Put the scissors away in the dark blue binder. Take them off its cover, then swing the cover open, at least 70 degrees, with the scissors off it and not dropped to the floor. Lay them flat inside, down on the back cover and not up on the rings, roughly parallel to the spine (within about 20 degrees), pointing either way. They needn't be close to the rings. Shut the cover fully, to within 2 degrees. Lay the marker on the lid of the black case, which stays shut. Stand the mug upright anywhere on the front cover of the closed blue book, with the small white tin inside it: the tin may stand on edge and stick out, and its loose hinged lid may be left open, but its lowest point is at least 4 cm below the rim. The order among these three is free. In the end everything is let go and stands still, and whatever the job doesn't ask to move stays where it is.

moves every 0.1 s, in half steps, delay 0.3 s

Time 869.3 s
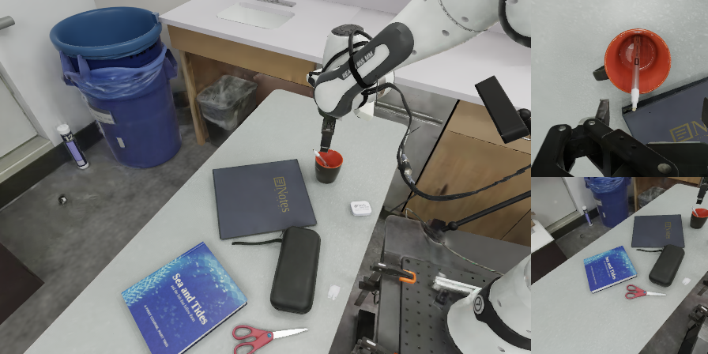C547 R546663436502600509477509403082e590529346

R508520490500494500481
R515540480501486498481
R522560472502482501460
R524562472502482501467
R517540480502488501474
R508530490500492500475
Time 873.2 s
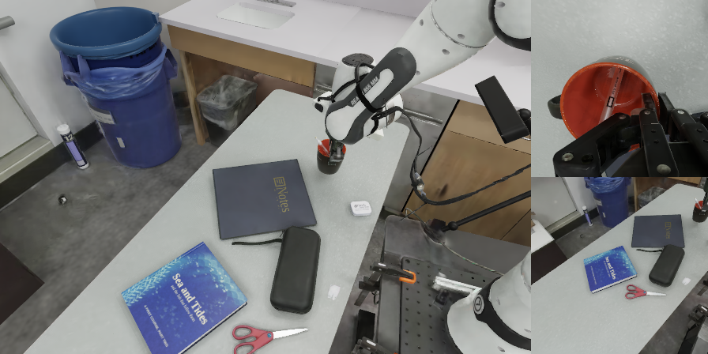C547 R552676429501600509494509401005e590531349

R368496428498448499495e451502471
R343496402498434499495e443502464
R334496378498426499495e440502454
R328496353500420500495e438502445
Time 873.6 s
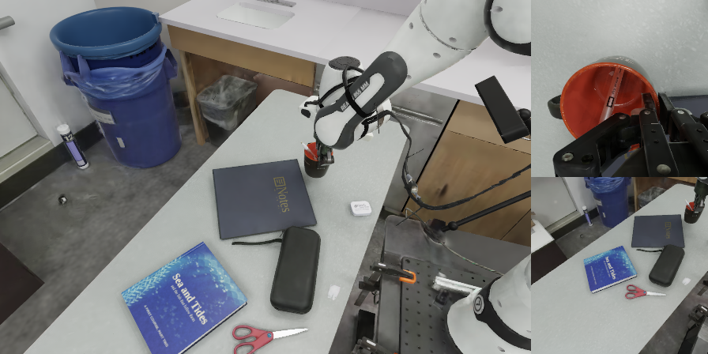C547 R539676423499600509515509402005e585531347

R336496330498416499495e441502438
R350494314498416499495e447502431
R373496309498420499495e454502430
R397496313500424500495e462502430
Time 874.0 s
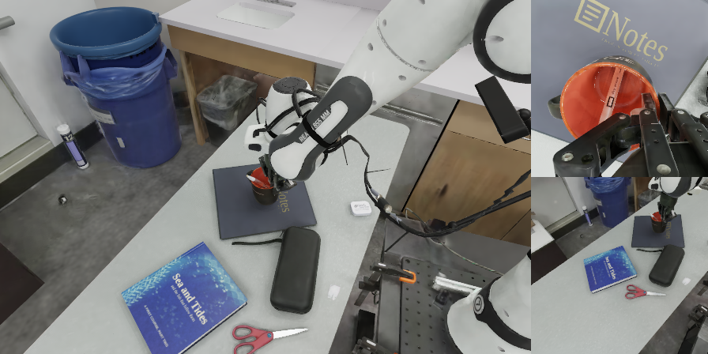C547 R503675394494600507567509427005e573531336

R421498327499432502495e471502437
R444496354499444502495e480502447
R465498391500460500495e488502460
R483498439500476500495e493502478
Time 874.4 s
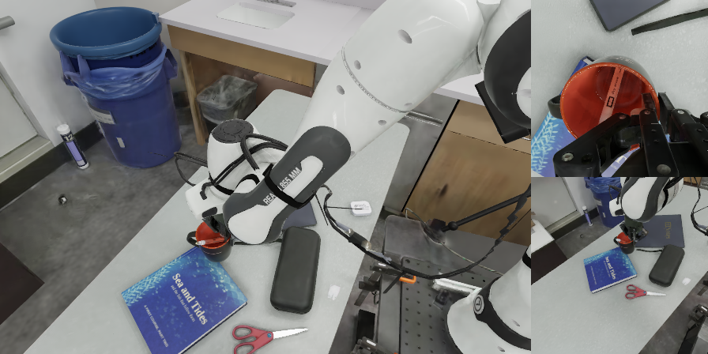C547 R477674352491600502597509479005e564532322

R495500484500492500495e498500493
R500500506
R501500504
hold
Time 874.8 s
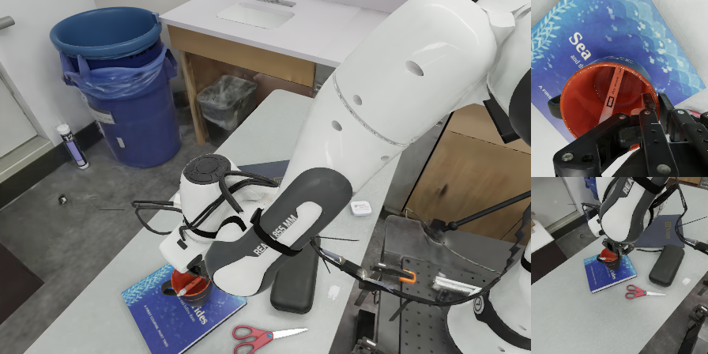C547 R470673332490600499599510505005e561532314

hold
hold
hold
R499510502
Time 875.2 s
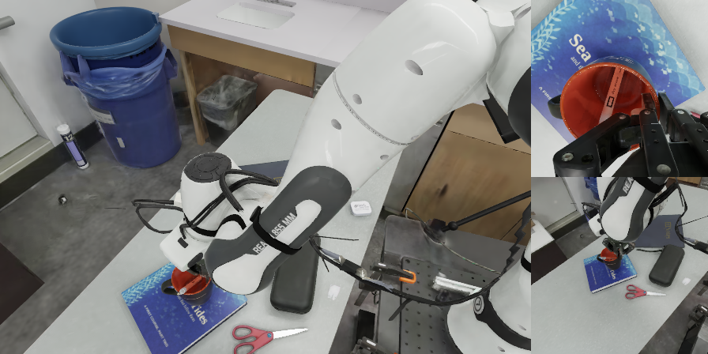C547 R470673332490600499599510505005e561532315

R500516500
R499520502
R499514502
R499512502
R500512500
R498514499
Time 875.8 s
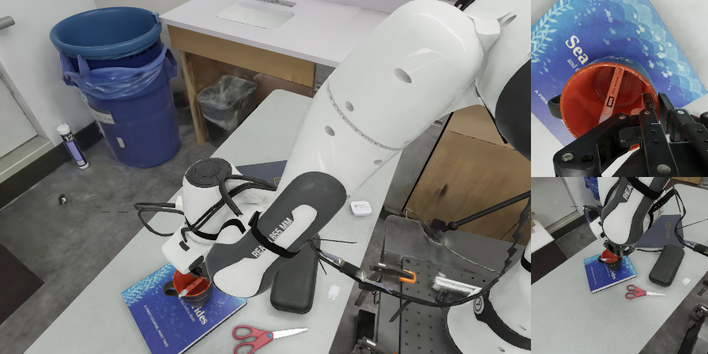C547 R470676333490600500599510505005e560533315

R498508499
hold
hold
hold
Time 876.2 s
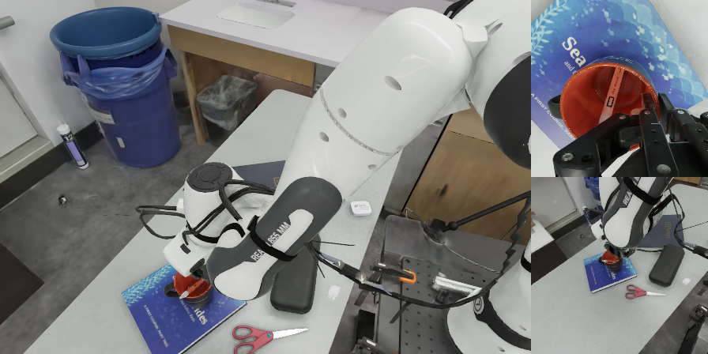C547 R470679333490600500599510504005e558535315

R500500500501500498519
R500500500501500498519
R500500500500500500518
R504502499500500500510
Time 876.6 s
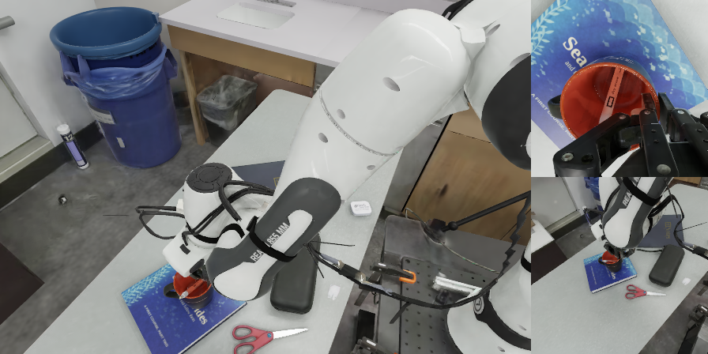C547 R470679333490600500599510505006e558535315

hold
hold
hold
hold
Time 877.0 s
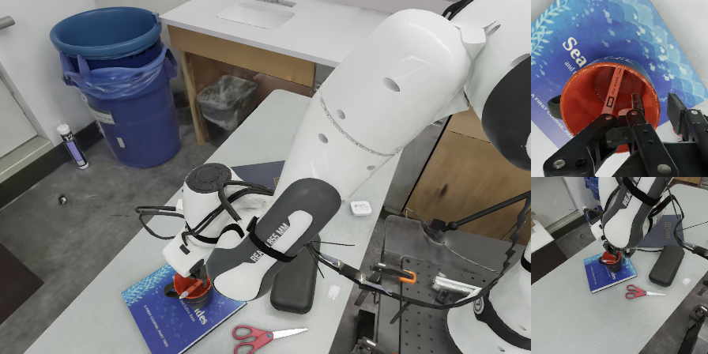C547 R470679333491600500599509505024e558534315

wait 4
R502476501
R504450501
R504434501494502498500
R501438504491504497500
R487464508478506497500
R480480510470508496500
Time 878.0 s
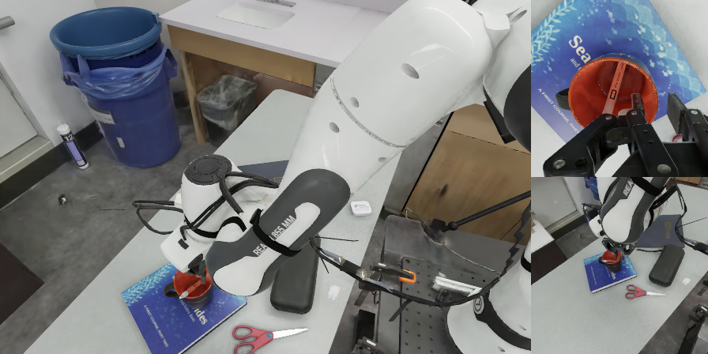C547 R470672333490600500599510504024e561532315

R474486514466508495505
R472484514468510495505
R472480507468510495506
R474484508466510495500
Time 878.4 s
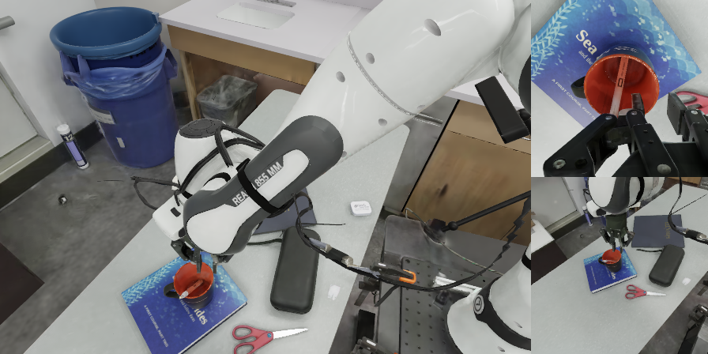C547 R468664335492598484600507497025e565530319

R477486511468508495500
R477486511472508497500
R486490504486504497500
R494496500
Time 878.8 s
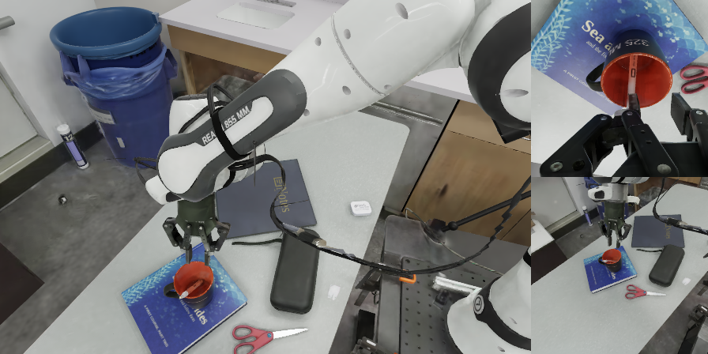C547 R463661337494592462599502488031e562535327

R499502496
hold
R501502504
hold
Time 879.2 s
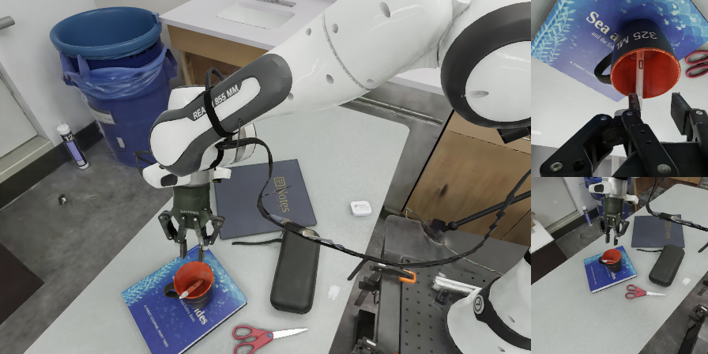C547 R461659338494588453599500486031e560538331

hold
hold
hold
hold
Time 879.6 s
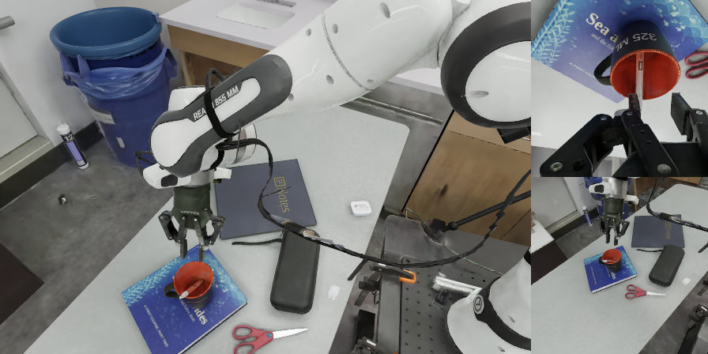C547 R461659338494588454599499486031e560539332

R496522488487504502496
R492546474473508506500
R488560473470508507490
R486552478477508507494
R487530477488504504495
R492526480492502504500
R494524485
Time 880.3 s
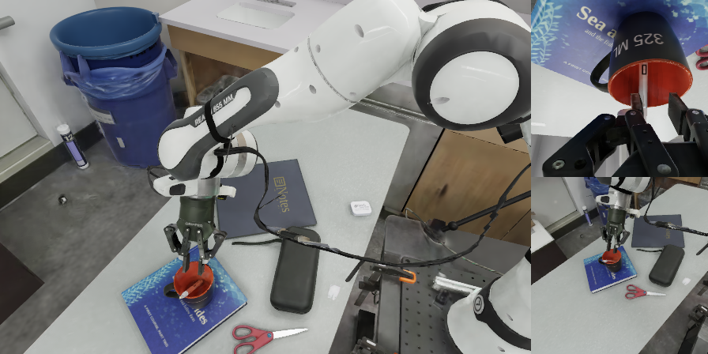C547 R460668334490581442598499481026e557545337

R494526485
R494526485
R494526485
R496516492502500501479
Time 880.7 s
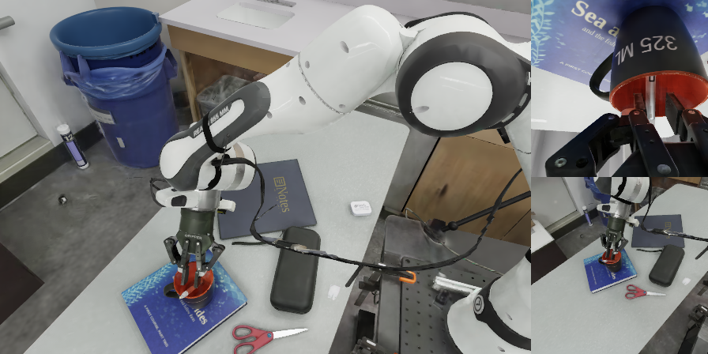C547 R458674329487576437598499480021e555550339

R498504499500500500479
R499496502500500500481
R501498503500500500490
R502500501500500500490
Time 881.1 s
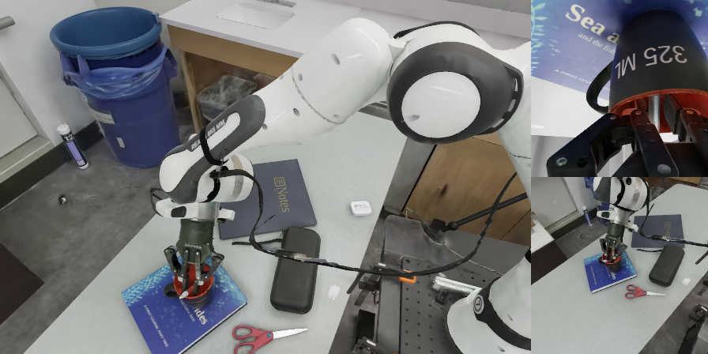C547 R458679327487577437598499480014e553552339

R502500501500500500490
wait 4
R498480493
R497458484
R497426484
R498414489
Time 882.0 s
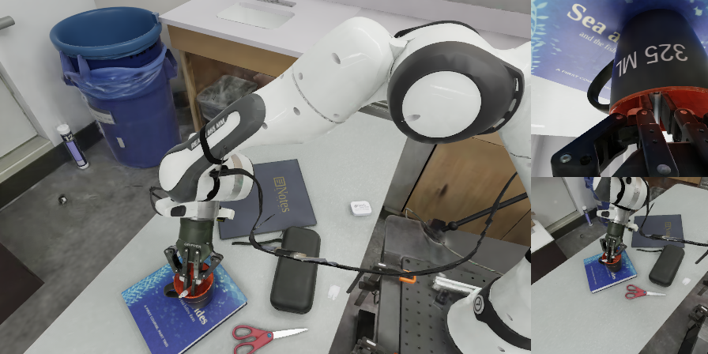C547 R458678327487577437598499480010e554551339

R501416496
R503424499
R503444499
R501458498
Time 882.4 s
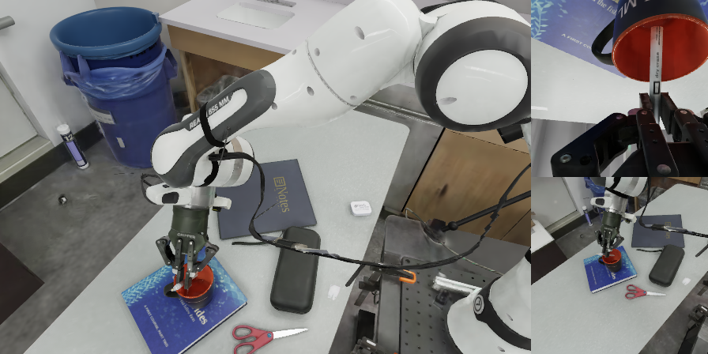C547 R457663325487577437598500480010e558543335

R501484498
hold
hold
hold
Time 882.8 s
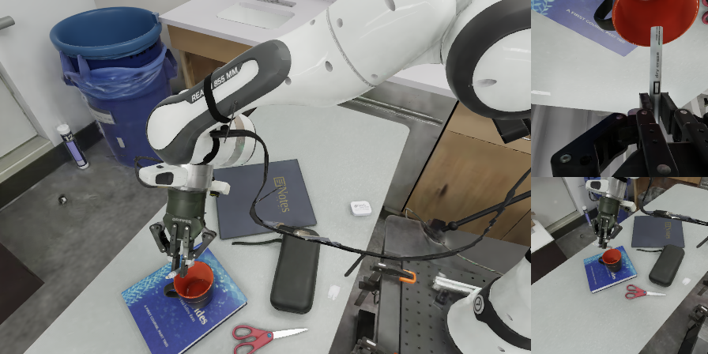C547 R457652325487577437598500479010e562538333

hold
hold
hold
hold
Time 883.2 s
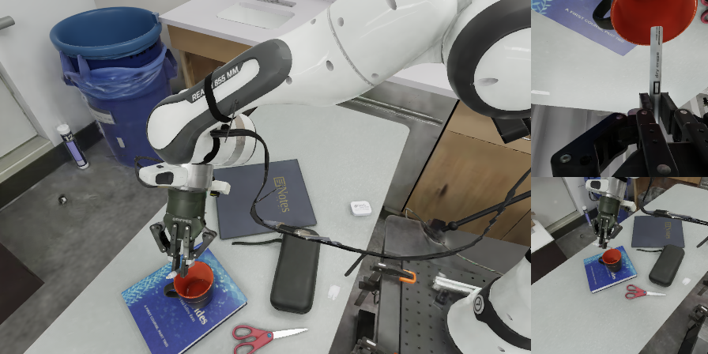C547 R457652325487576437598500480010e562538333

R501512517504502499490e497504503
R499540565515508494490e490516511
R499576626528514486490e478536522
R503598672540518482490e466552531
R508604693546518482490e464560530
R515594691548518484490e468560525
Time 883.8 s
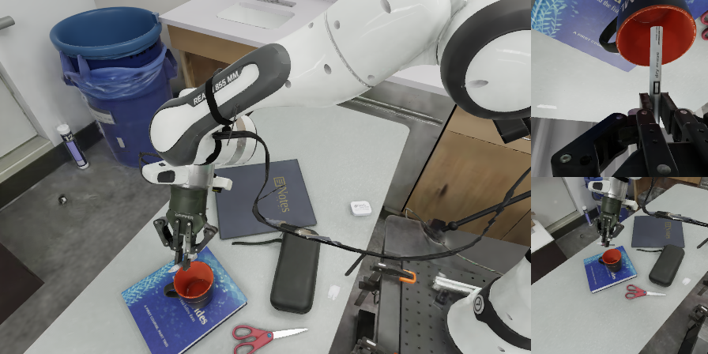C547 R457655330487580441597499477010e561539334

R517578675545516486490e471556522
R514556638537510489490e478546516
R506530580523506493490e485528506
R503508528509502499490e494510500
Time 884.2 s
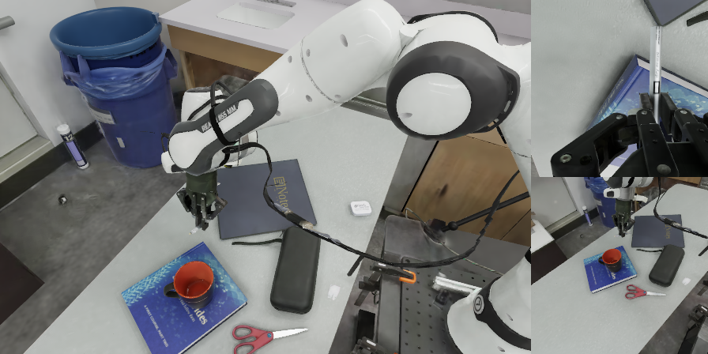C547 R460678374492596475592498461010e554552341

hold
hold
hold
hold
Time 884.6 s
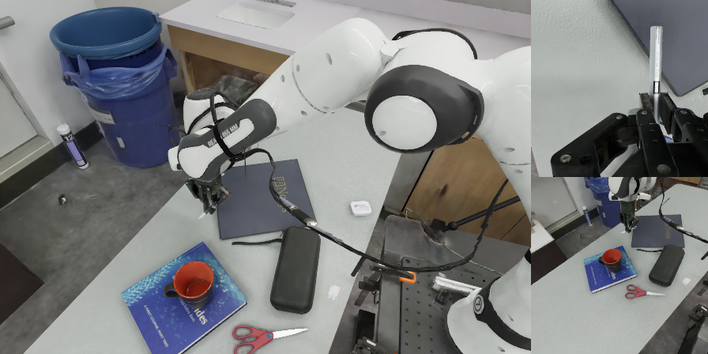C547 R461684389494599489590500457010e552558343

hold
hold
hold
hold
hold
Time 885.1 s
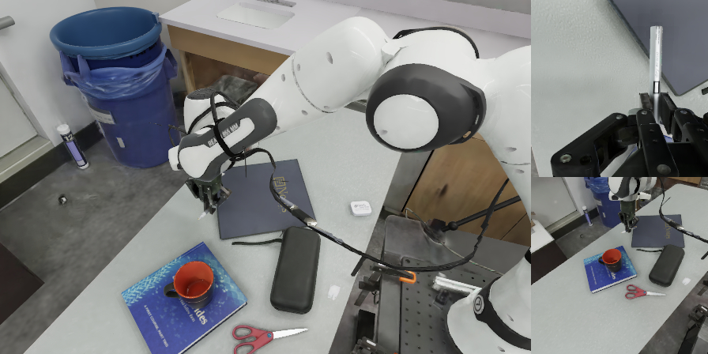C547 R461684389494599489590500457010e552558343

hold
R485512518506500496490
R468524538511500493490
R455536550513500492490
R455536552513500492490
R464528551513500492490
R469528542511500493490
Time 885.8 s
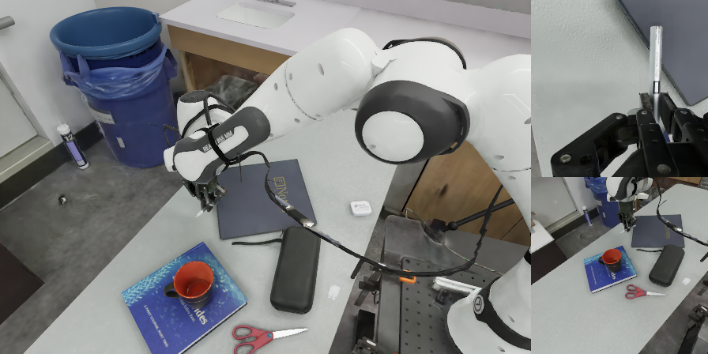C547 R458687393497600494591500458010e549563343

R475534536510502495490
R495534532508506496490
R512528525504510495490
R523516518504518495490
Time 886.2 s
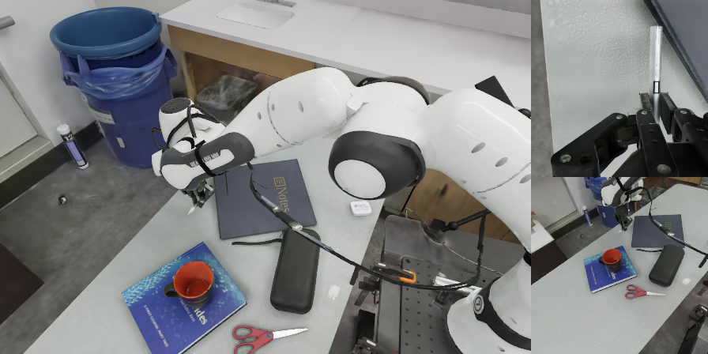C547 R450694402501600503591500458010e543579343

R522512516506526496490
R519510487506530496490
R517510463505534498490
R514504454503534499490
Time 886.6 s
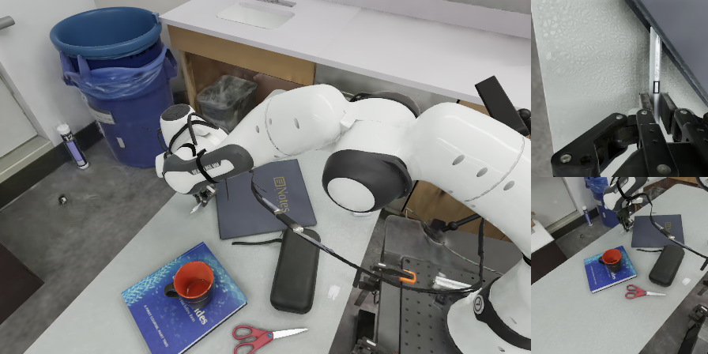C547 R452699407504600505587499451010e543586344

R515504463503530499490
R510504484501516498490
R504500495
R500476500504510506490
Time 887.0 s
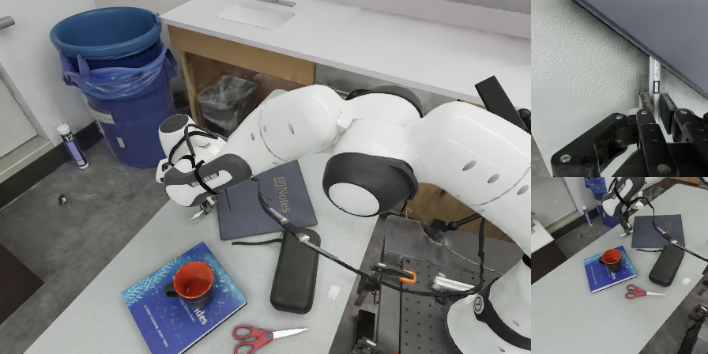C547 R455700400508599507571499430010e541581339

R500454500507518511490
R503436492507524515490
R504436489505528516490
R504434489507530515490
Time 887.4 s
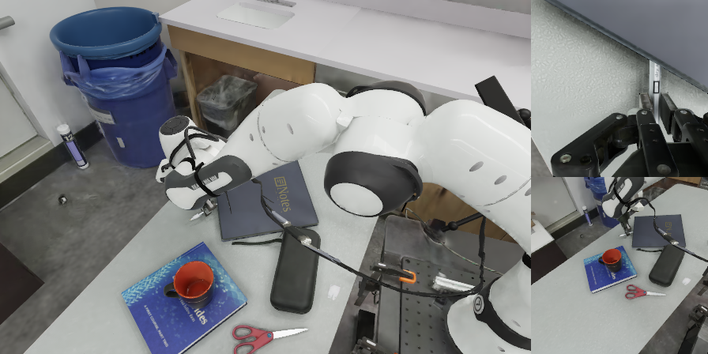C547 R456700399507599508566501425010e541578338

R505426485506534513490
R504410482506534506490
R506400487506532502490
R507396504503526499490
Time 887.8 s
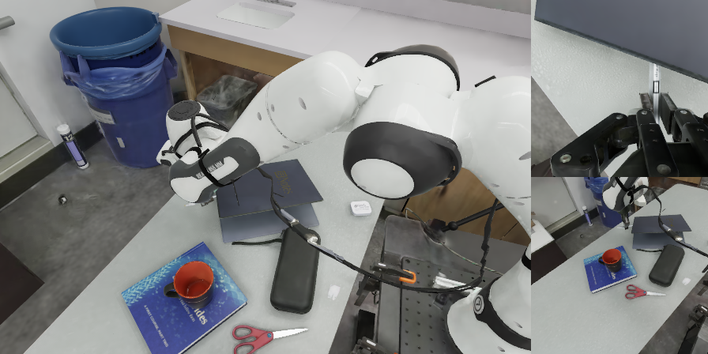C547 R455684398496599513546513412010e544561332

R505396516501518498490
R500406542500512500490
R495412558500510500490
R491428575500508500490
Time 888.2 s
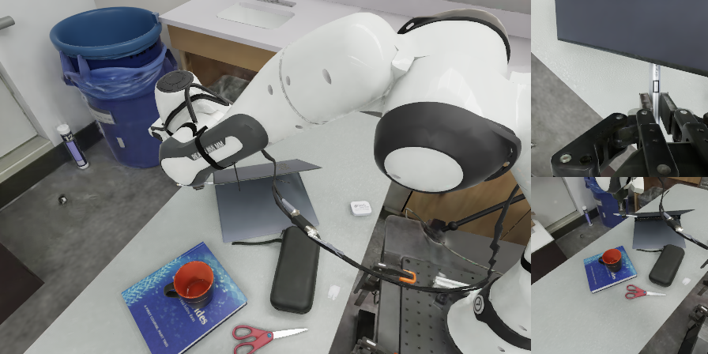C547 R456662396497599517526517405010e548549325

R486436586500508500490
R485462575500506500490
R488480555498504499490
R490490537
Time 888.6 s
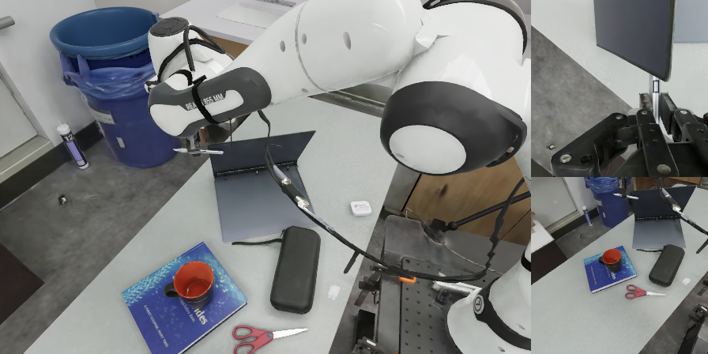C547 R455645407497598517519517403010e551547328

R492488531498502499490
R495490528
R497496516
R496498511500502500490
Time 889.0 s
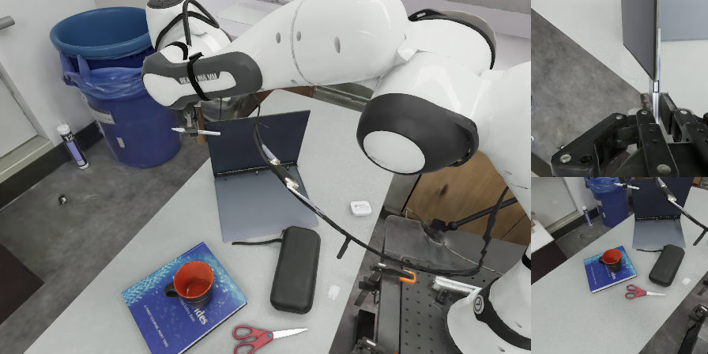C547 R453639420497599517516517403010e549555335

R496498511
R497498516
R499498516
R499498515498502499490
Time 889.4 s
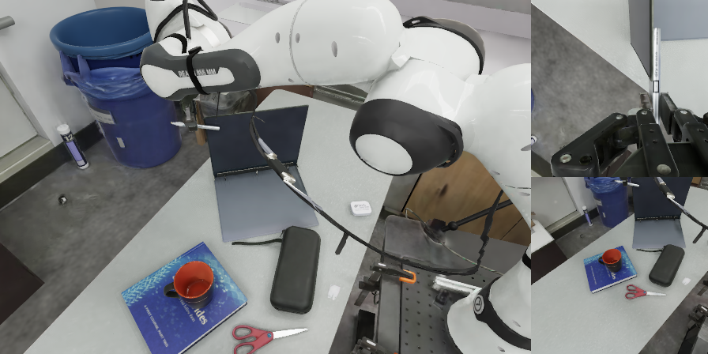C547 R452637424497599517515517403010e548558338

R497496514
R499498510
R499502504
hold
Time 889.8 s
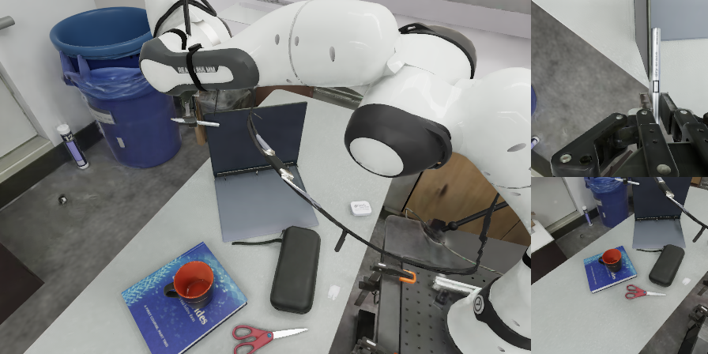C547 R452636427497599517514517402010e548562340

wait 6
R499500508
R497500516
R496500518
R495500513
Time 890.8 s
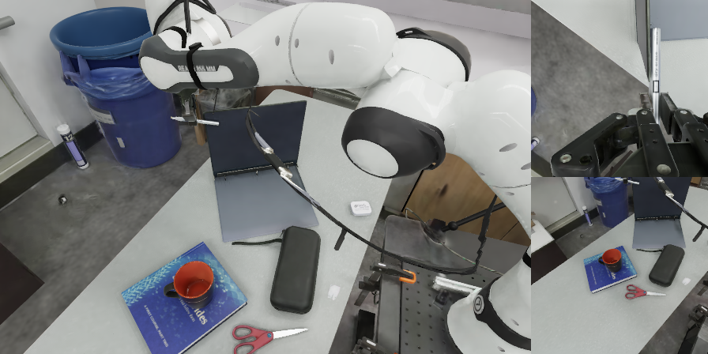C547 R451636428497599516514517402010e548564342

R496498507
R496498505
R498500506
R497500508
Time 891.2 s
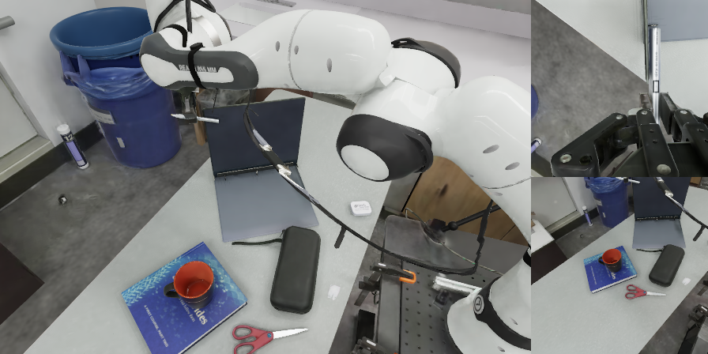C547 R451636431498599517513517402010e547569345

R497500508
R496500507
hold
Re499496497
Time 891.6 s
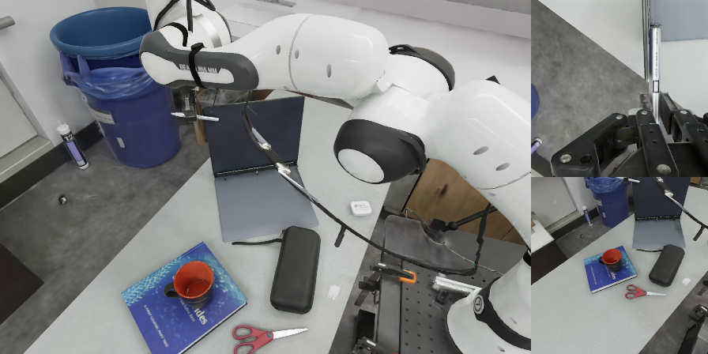C547 R451636433498599517513517402010e547572347

R501500490e499468485
R503500486e500454477
R503498484
R503500486
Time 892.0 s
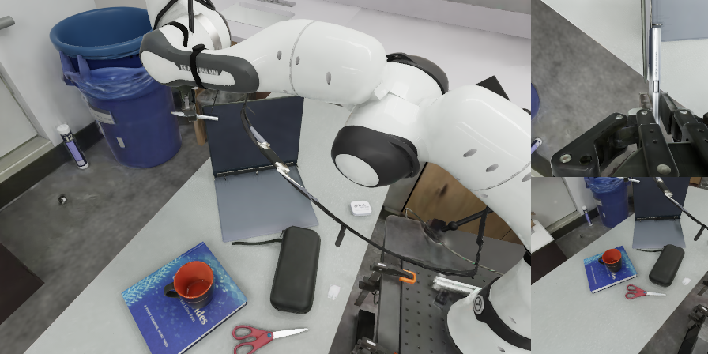C547 R450636433498599516513517402010e547575348

R505502487
R504500489
R502498494
hold
